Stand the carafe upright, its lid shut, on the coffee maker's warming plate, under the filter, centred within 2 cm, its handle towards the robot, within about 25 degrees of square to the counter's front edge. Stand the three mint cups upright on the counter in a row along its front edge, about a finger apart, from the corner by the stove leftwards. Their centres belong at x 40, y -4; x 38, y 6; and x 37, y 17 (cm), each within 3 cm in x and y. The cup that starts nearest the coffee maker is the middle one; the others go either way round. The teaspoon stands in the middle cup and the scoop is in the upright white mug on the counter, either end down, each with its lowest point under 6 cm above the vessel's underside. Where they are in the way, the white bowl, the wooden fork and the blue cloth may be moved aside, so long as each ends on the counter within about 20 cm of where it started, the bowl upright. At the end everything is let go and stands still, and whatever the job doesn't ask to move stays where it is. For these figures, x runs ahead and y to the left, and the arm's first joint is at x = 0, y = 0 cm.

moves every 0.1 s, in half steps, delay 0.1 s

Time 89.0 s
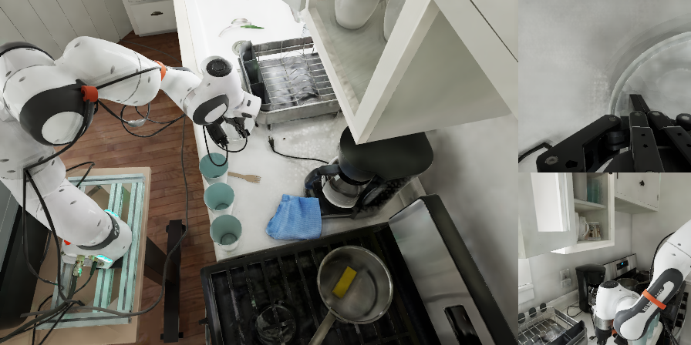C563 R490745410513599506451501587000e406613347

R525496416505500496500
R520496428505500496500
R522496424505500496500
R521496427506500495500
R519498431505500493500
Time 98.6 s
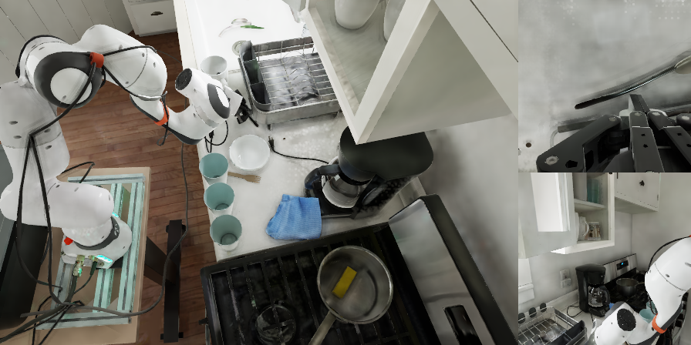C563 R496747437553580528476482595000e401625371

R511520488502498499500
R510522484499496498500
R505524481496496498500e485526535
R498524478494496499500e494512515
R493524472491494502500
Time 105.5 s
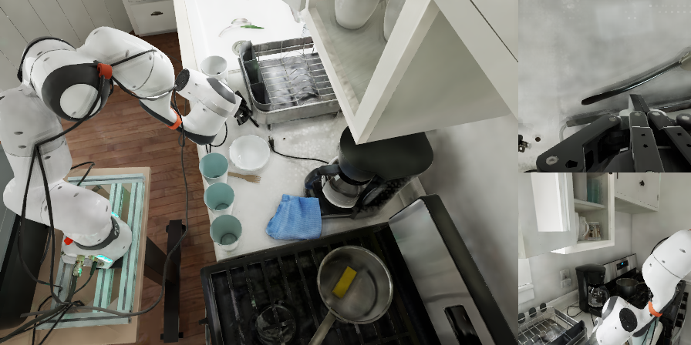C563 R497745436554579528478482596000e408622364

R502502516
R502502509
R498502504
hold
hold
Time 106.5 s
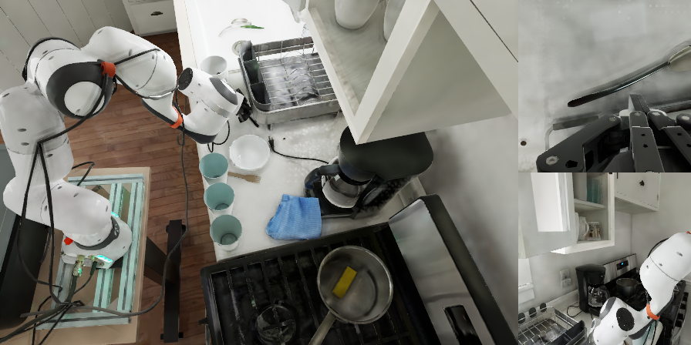C563 R498746439553580529476481595000e408623366

R499498496
R499498496
R499498496
R498498497
R498498497
R498498497
R498498497
R498498497
R500504497
R502510496
R502512496
R503516495
R505518496
R509518498
R510518503
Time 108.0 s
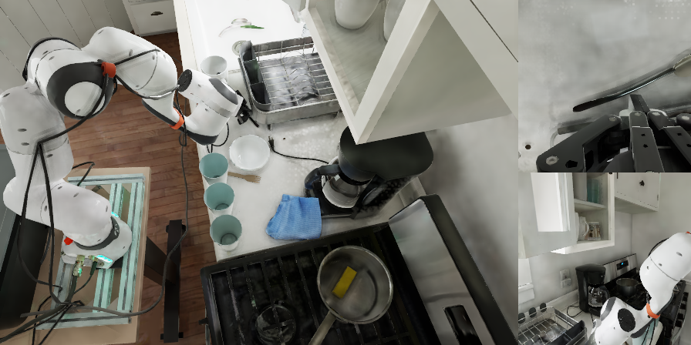C563 R497747437553580529476481595000e408623366

R512518506
R513518507
R516520508
R515518509
R513516510
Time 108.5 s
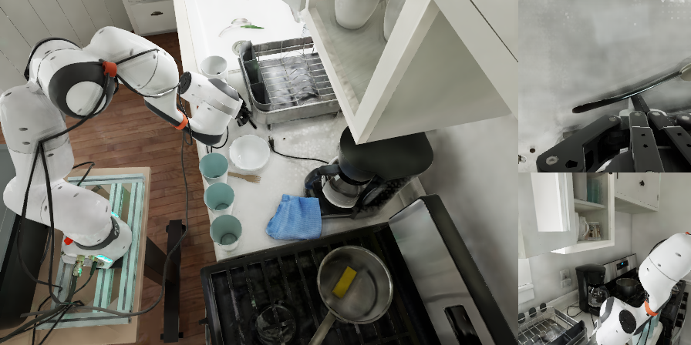C563 R497749436553580529476482595000e409624366

R512512511
R509512511
R509512511
R509512511
R507512509
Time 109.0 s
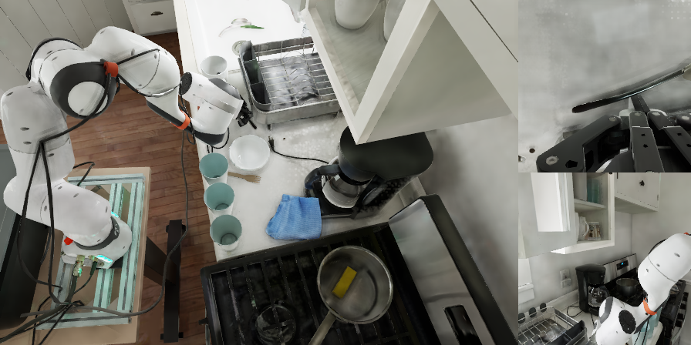C563 R498749436553579529476481595000e409624367

R505512506
R502512503
R500500500500500500500
hold
R499498498
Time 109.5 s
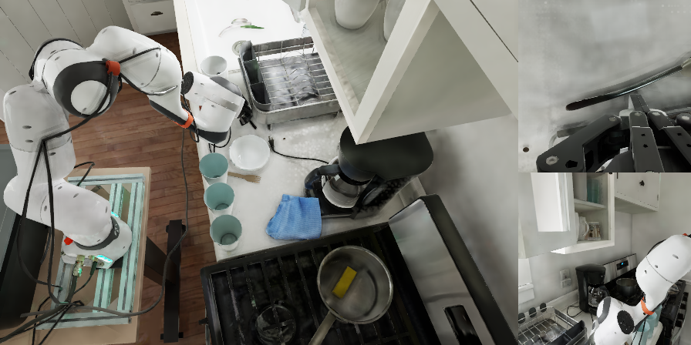C563 R499749438554579529475481595000e410625368

hold
R497496492
R496492488
R492492481
R490492472497500500500
R487494464496500501500
R483494460494500502500
R480494455491498502500
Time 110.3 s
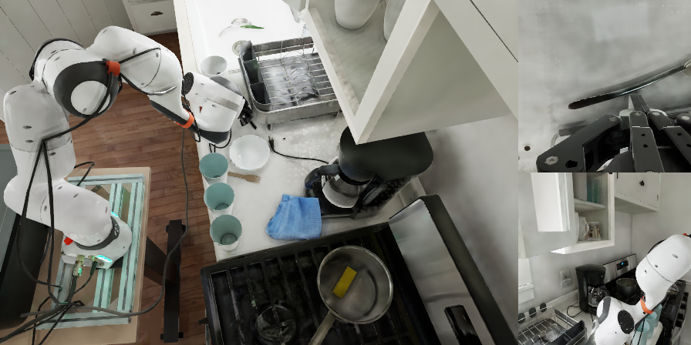C563 R499749437554579529475482595000e410625368

R475494453490498503500
R468494454488498504500
R464494457487498506500
R460494455484498505500
R457494455484498505500
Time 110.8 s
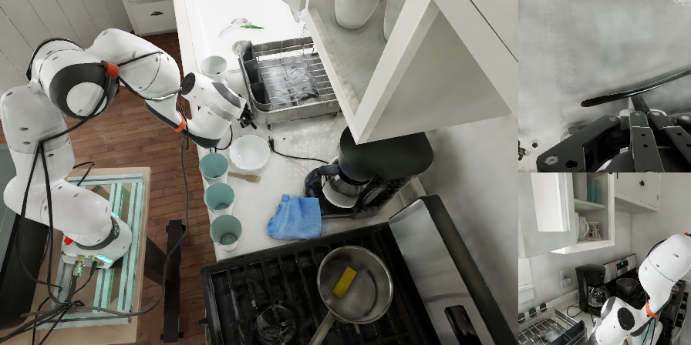C563 R499749434552581527472486595000e409624365

R456494454482498506500
R456494451482498506500
R454494452481496508500
R451494452479496509500
R450494453479496509500
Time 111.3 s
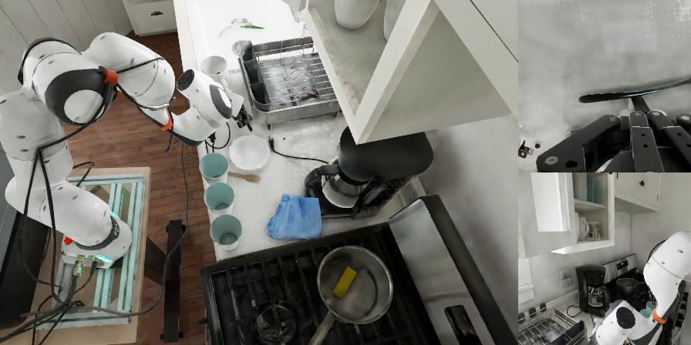C563 R495749432550584523470491595000e409621361

R447494453479494509500
R444494455480494511500
R441494458483492514500
R438494460484492515500
R436494461485490517500
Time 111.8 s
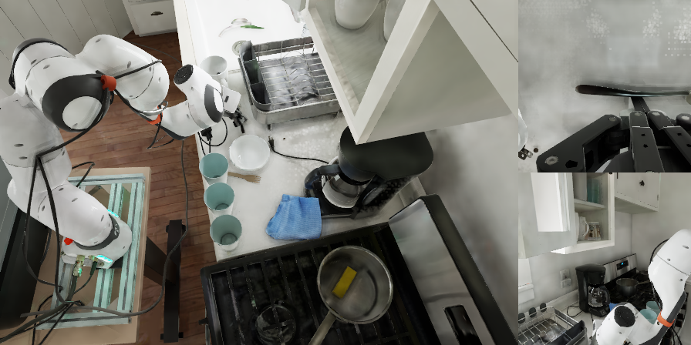C563 R490749432545587520465497594000e409618357

R436494464485488517500
R434494465485488517500
R431494468486486514500
R429494472487484510500
R429494475488484507500
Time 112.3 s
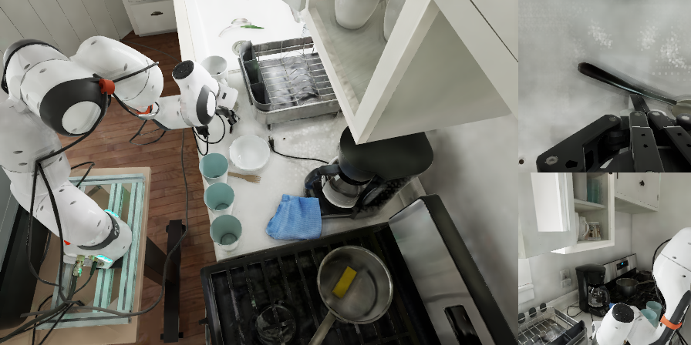C563 R483749433537591520458497591000e408617353

R433494474489486506500
R440494473489488506500
R452494469491492505500
R458494470491494505500
R461494470492494503500
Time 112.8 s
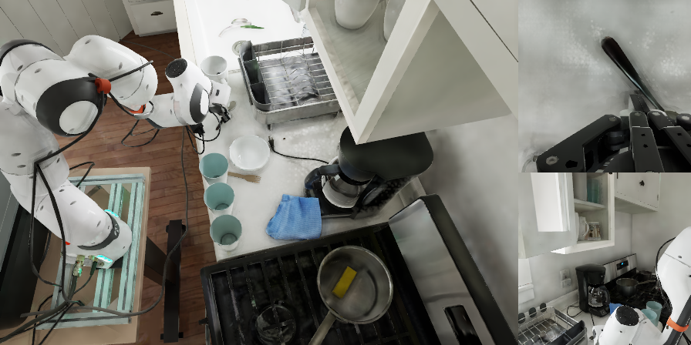C563 R476749435534592521451498587000e407616352

R460494473492492503500
R459494474492492503500
R457494478492492503500
R460494475492494503500
R466494473492496503500
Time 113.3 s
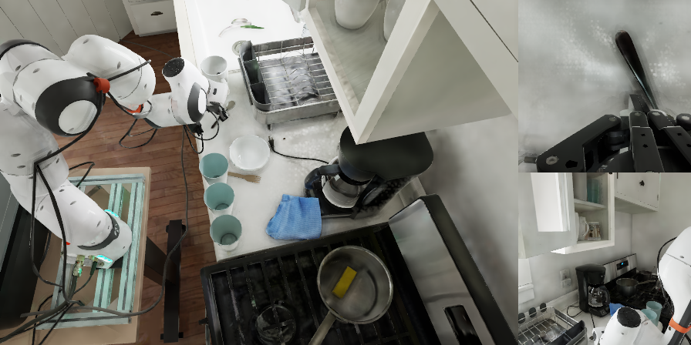C563 R473749436533592522448498585000e406615352

R471494470492496503500
R474494467492498503500
R474494467492498503500
R474494467494498505500
R476494470494500502500
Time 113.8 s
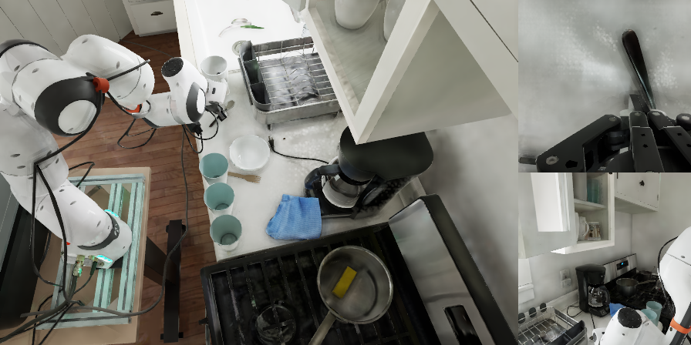C563 R472749436532592522447499585000e406615352

R483494475
R490494485
R498496494
R504498499
R508500504
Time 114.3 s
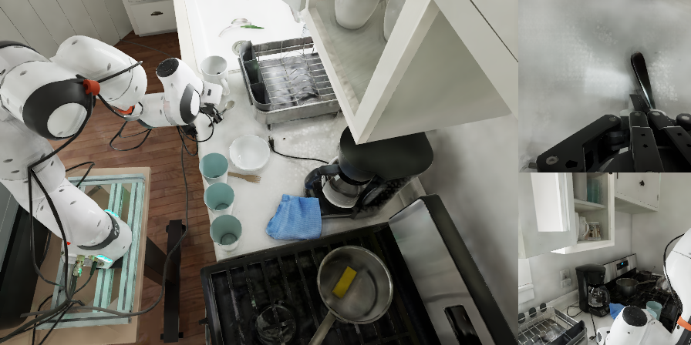C563 R469748432531593520446500584000e403613349

R507502505
R507502505
R505502506
R505502506
R503502508
R503502508
R505502506
R504504505
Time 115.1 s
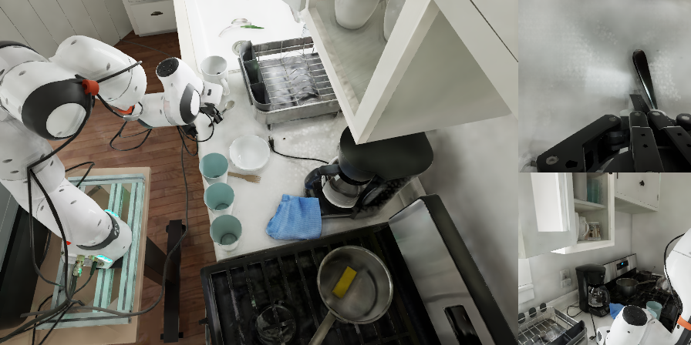C563 R469748432532593520446500584000e403613349

R502504503
R502506503
R501504502
hold
hold
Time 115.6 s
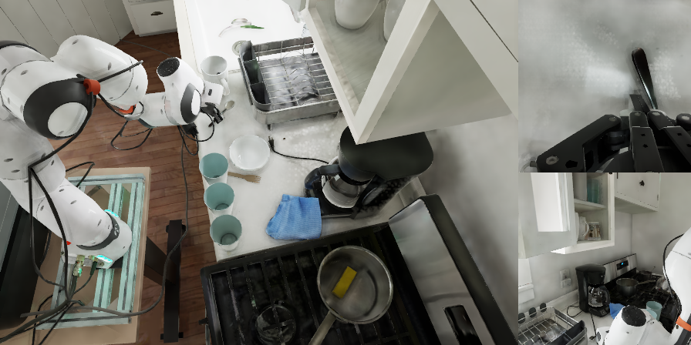C563 R469748432532593520447500585000e403613349

hold
hold
hold
R497486500500494500500
R493470498502490499500
R485470494503478498500
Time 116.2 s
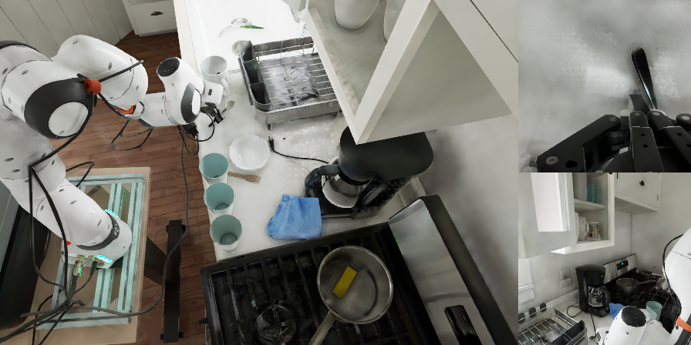C563 R470748432532593520446501584000e403613349

R477470490505466496500
R476478486504472499500
R471484480507472499500
R469486481507472499500
R469486481507470499500
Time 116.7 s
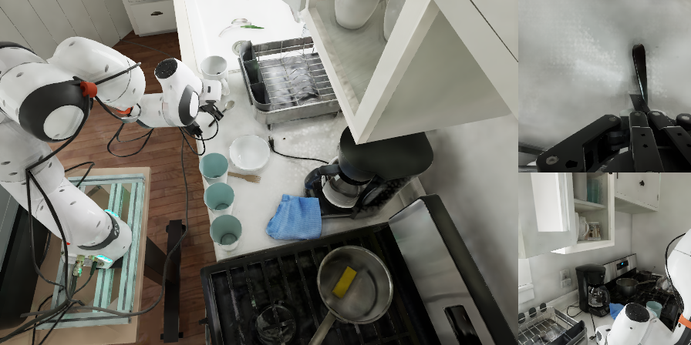C563 R468746433531592525434502575000e403612347

R471486480507470499500
R471484480508470497500
R475484479508474497500
R479484476506478495500
R485486478505486496500
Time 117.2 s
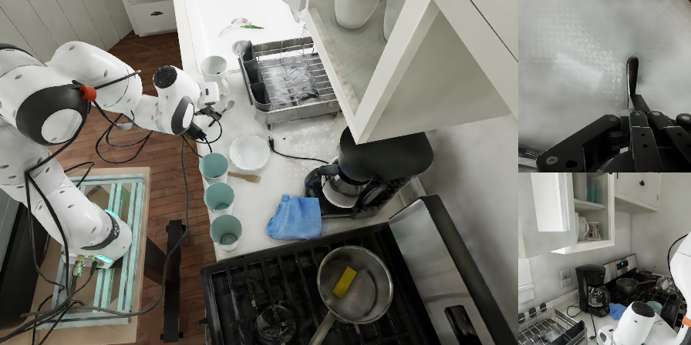C563 R464746433526591532422500563000e402612345

R491486479505492496500
R494486482503496498500
R496486482
R498486484
R496486482
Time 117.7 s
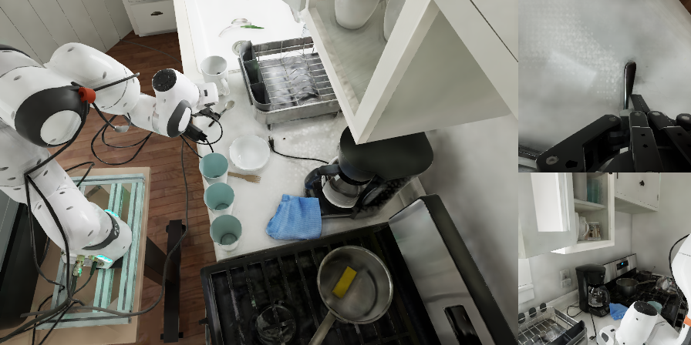C563 R463746432525591534419500559000e402611344

R498488484
R496490488
R498494494
hold
hold
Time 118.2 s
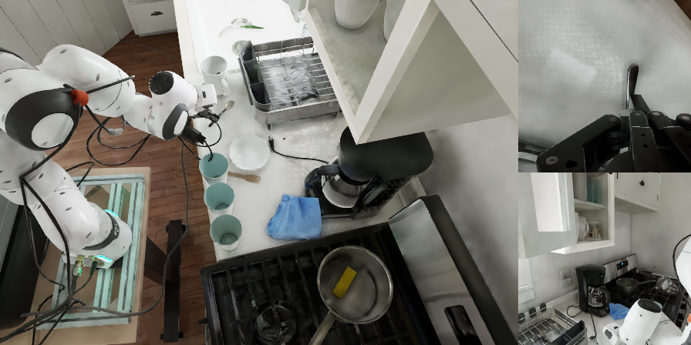C563 R462744430526590535419500559000e400610342

R501502504
R502504503
R502504503
R502504503
R502504503
R502504503
R502504503
R502504503
R502504503
R502504503
R502502503
R502500503
R504500505
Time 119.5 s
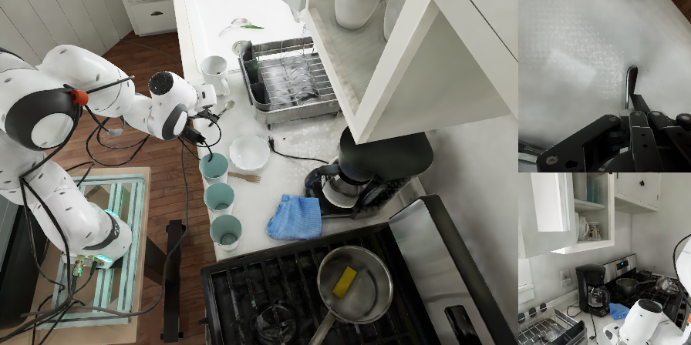C563 R462744430525590535419500559000e400610342

R502498503
hold
hold
hold
hold
R497506500497502502524
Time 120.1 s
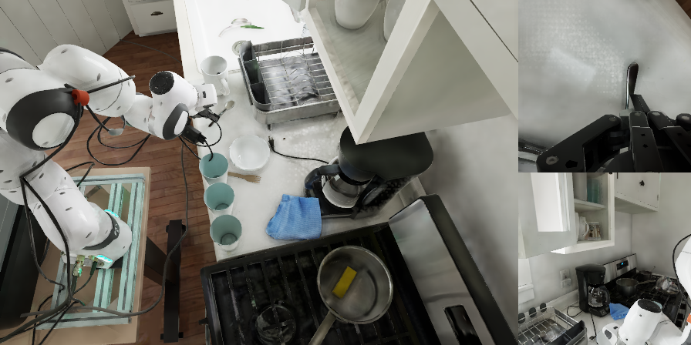C563 R462744430526590535419500559000e400611342

R496512498492504506524
R495514497491504507521
R496518498492504506512
R496518501492502503500
R497518500494500502500
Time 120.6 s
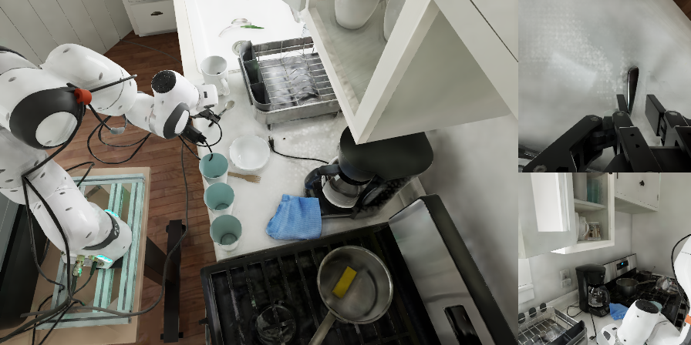C563 R462746430524591534420499560025e401611343

R497518500494500502500
R497516500
R496514501
R496514501
R496512501
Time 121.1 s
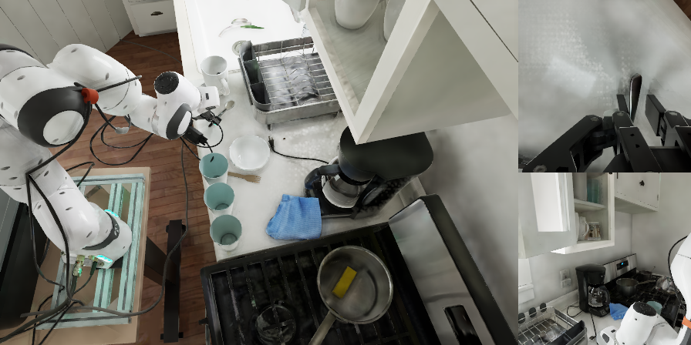C563 R463748430523592532420499560025e403612345

R497512502
R497510502
R495512504
R494514502
R494518502
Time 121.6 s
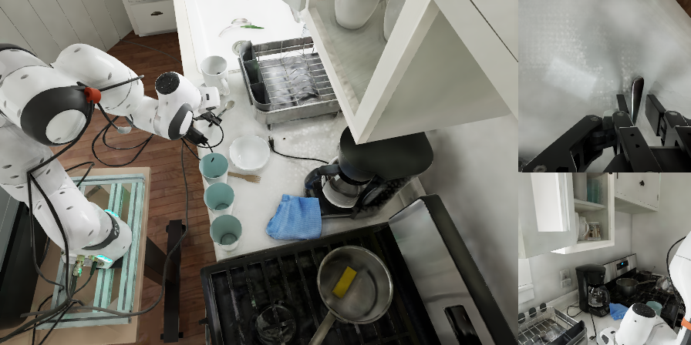C563 R463749430524592532420500560025e404612345

R493518501
R493518501
R500500500500500500500
hold
hold
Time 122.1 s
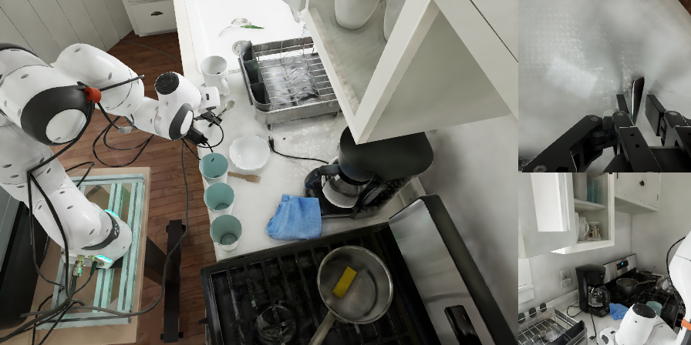C563 R463749430524592532420500560025e404612346

hold
hold
hold
hold
hold
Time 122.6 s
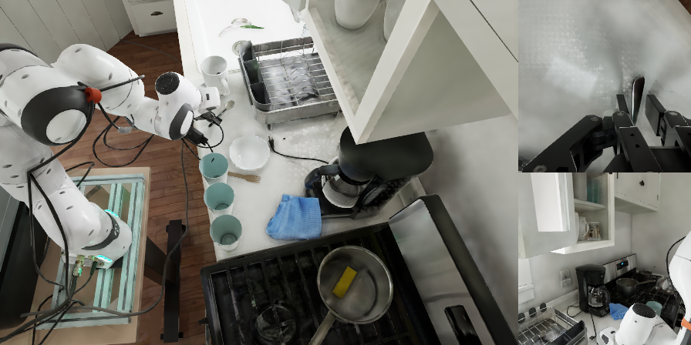C563 R463749430524592532420500560025e404612346

hold
R500500500500500500476
R500500500500500500476
R500500500500500500479
R499500498500502500489
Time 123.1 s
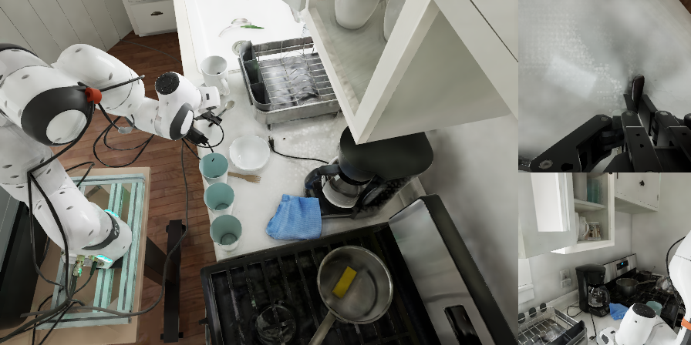C563 R463749430524592532420500560010e404612345

R500500500500502500491
R500500500500500500491
R502500499500500500491
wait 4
R518474484
R535446470
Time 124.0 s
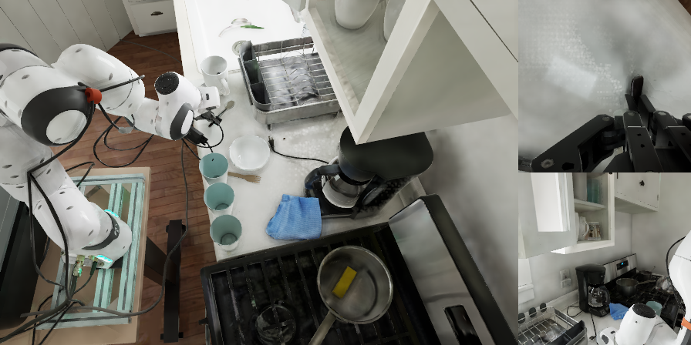C563 R463749430524592532420500560009e403612345

R539412436489496506491
R534388404479490512491
R515372381467484519491
R499366370462482523491
R490368365459482525491
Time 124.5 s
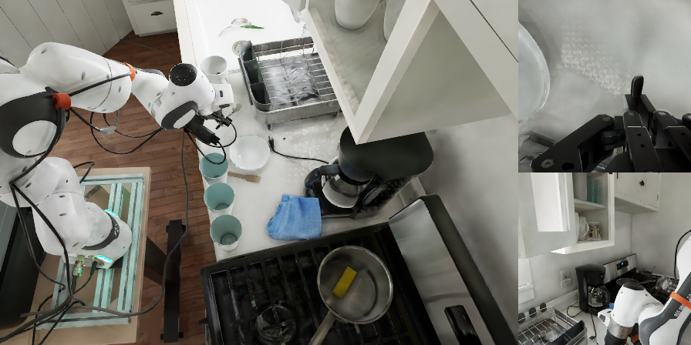C563 R472737418516596524419499558009e395609337

R487374365457482526491
R490380362454482526491
R497384362453480525491
R500386362451480526491
R501388364451480526491
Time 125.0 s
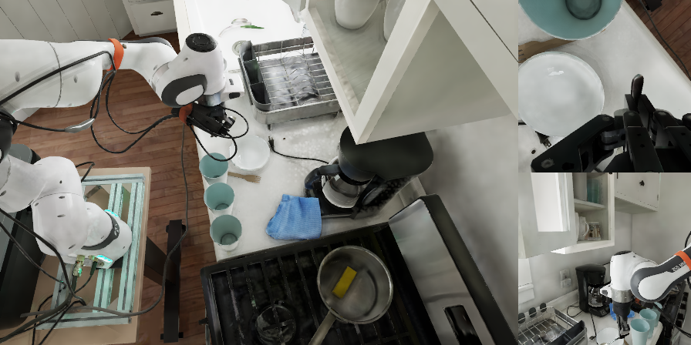C563 R471715394498600497413500549009e382606329

R505388365450482524491
R507386367451482521491
R507392367449482523491
R508398369449482523491
R508422379452484520491
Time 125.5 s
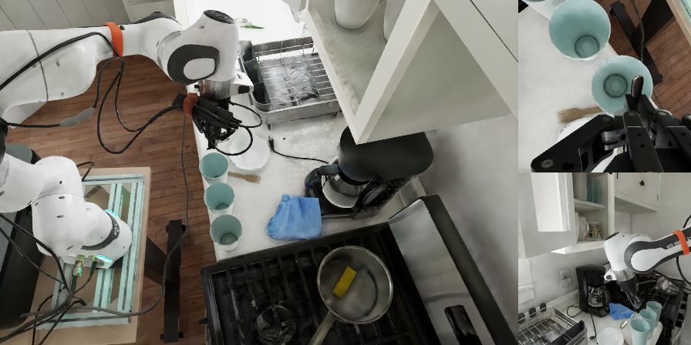C563 R471695369486593466408501539009e382606328

R511444389458486518491
R510462403464488516491
R506474431473490511491
R504484441477492510491
R503490446479492509491
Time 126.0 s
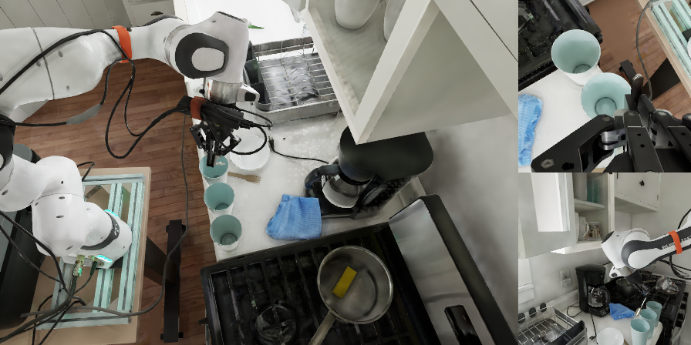C563 R473687350482582445405501532009e385606329

R502492448481494508491
R501496450482494506491
R498498456484496505491
R496498460487496506491
R494496464488496504491
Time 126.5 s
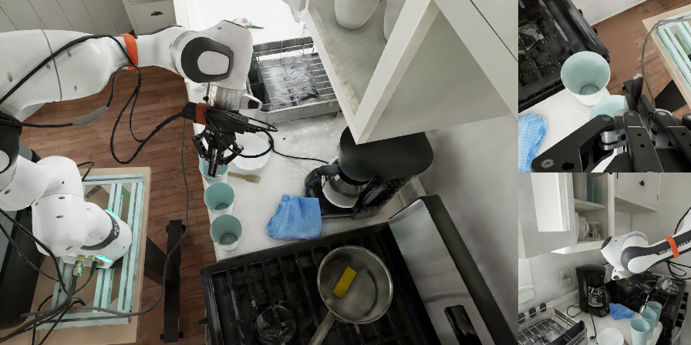C563 R474687343481576437404500529009e387606329

R494496467488496504491
R494494467488496504491
R494496467488496504491
R493496472490496503491
R494496479494498502491
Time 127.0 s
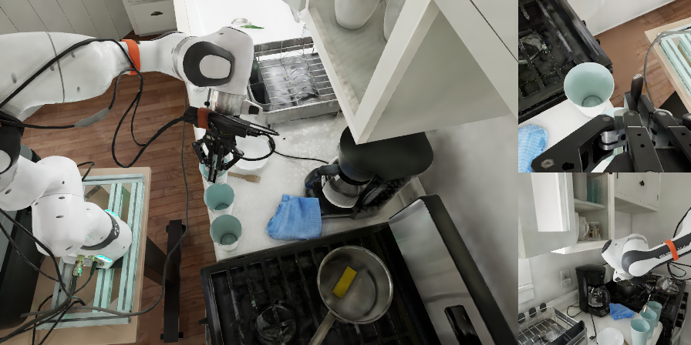C563 R474688339481572433404500528009e388607329

R493494485
R494492487
R494492487
R494492487
R493492488
R494494492
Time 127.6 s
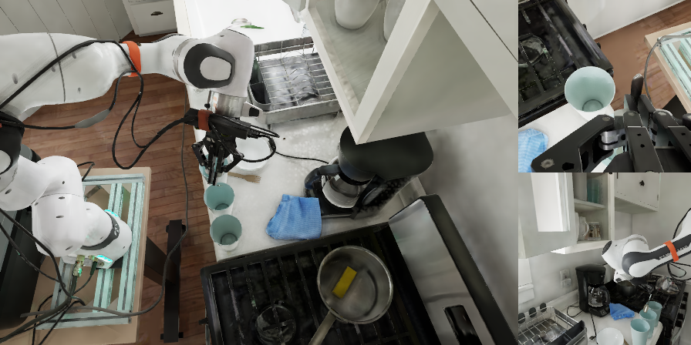C563 R474688338480571432404500528009e388607329

R493496495
R495496497
R496496498
R497496500
hold
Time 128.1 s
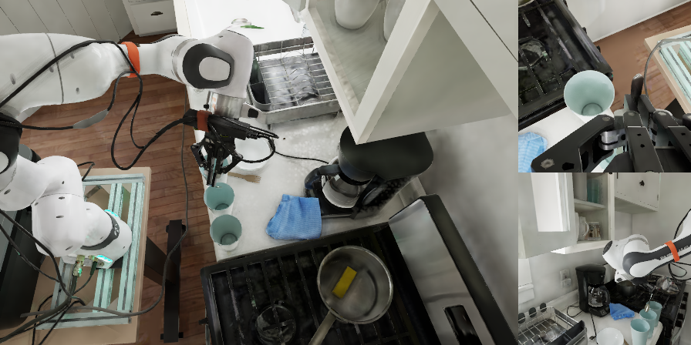C563 R473687337480570432404500527009e387606329

hold
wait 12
R502532503
R502562503
R504580505
R505598506
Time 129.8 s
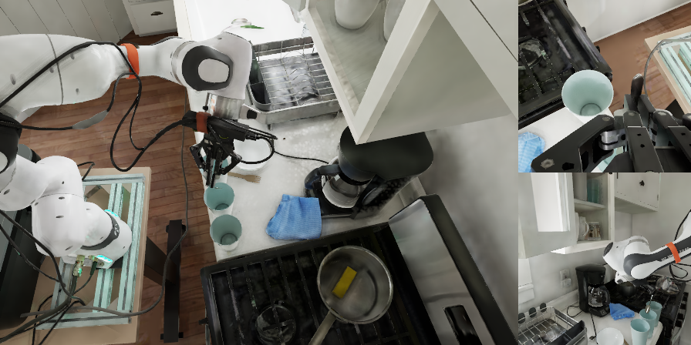C563 R473691337480570431404499526009e388607329

R506604508
R507584505
R507582505
R508576504
R509572505
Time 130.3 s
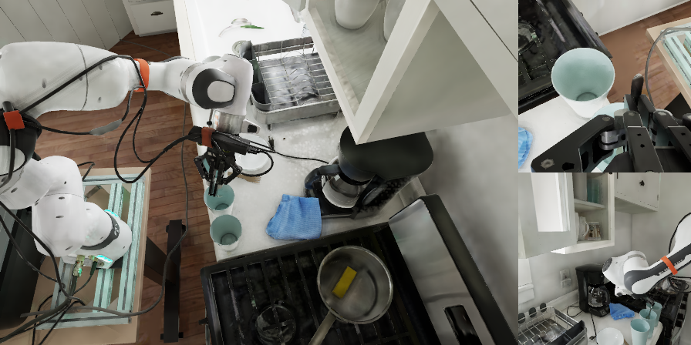C563 R473705337480570431404498526009e393607331

R508556504
R508548504
R508544504
R508542504
R507540502
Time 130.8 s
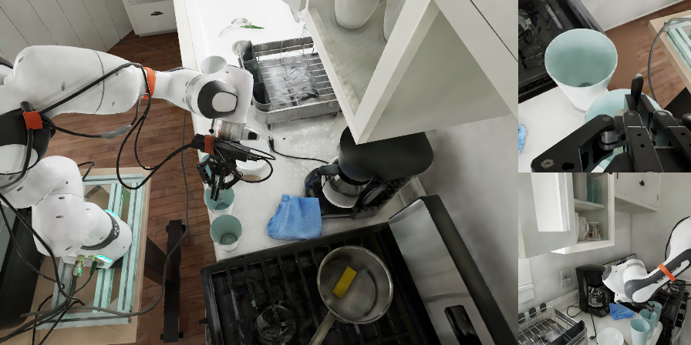C563 R473714338480570431404498526009e397608332

R507536502
R508532501
R507530502
R507530502
R507528502
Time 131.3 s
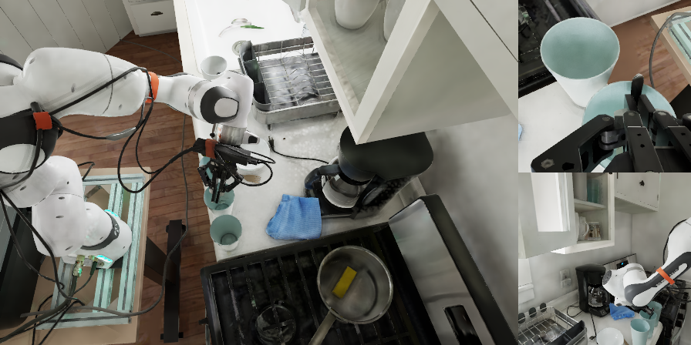C563 R473718338480570431404498526009e399608333

R507524502
R507518502
R507514502
R507512502
R507510502
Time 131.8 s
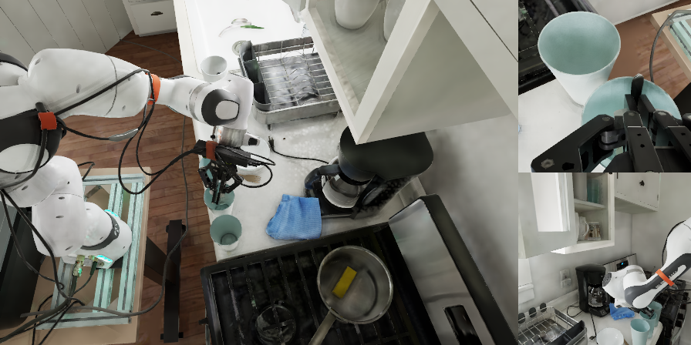C563 R473720338480570431404498526009e400609333

R504510502
R502506503
R501504504
hold
hold
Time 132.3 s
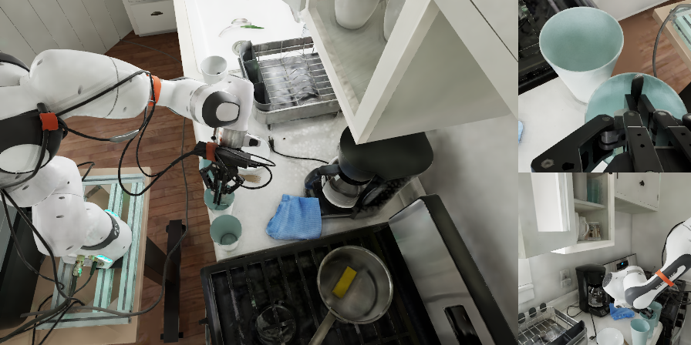C563 R474722338481571432404500527009e400609333

hold
hold
R499498498498500501514
R499498498498500501511
R500498500498500501511
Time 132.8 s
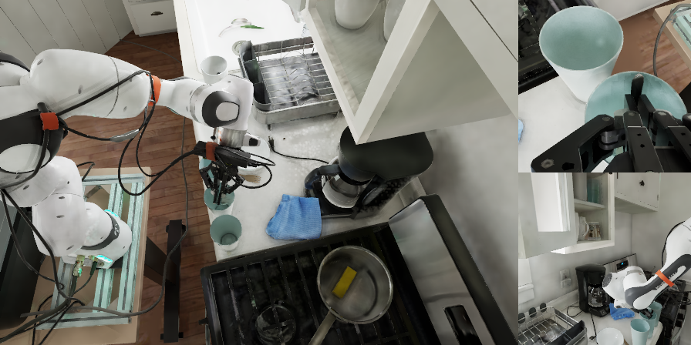C563 R474722338481570432404500527013e400609333

hold
hold
hold
hold
hold
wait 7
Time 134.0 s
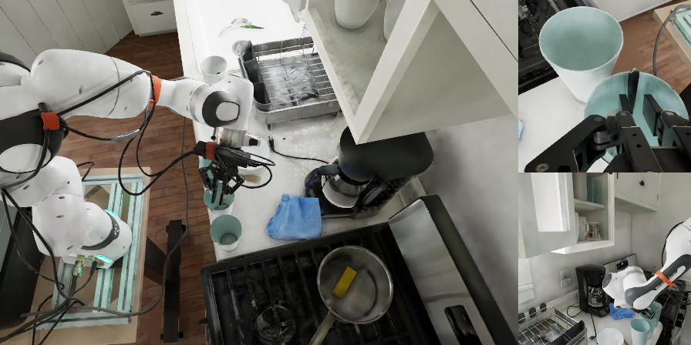C563 R474722338481570431404500527020e401609333

hold
hold
hold
hold
R502466516502498499520
R508430532502498499520
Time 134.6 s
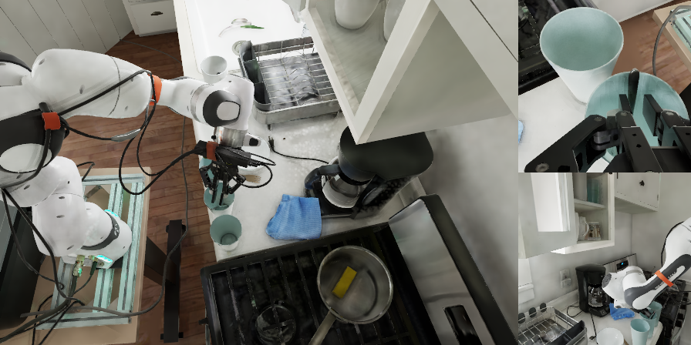C563 R474721338480570431404500527021e400609333

R505400547510498497517
R498380555522500495508
R482374555535500493500
R471372551542500492500
R465374546548500490500
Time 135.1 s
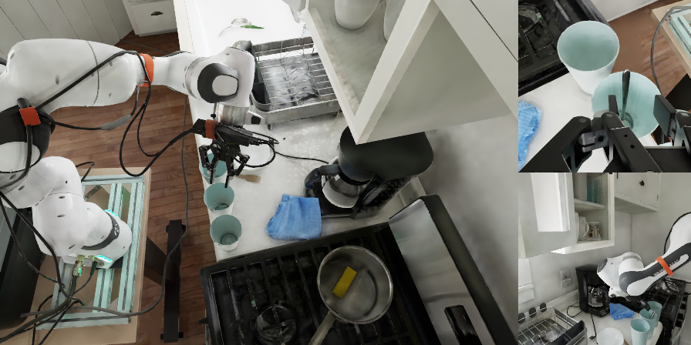C563 R476704347483575436404502527040e394608332

R461380544551498490500
R470418529539498495500
R477454516526498497500
R482488506516498500500
R487508506511500504500
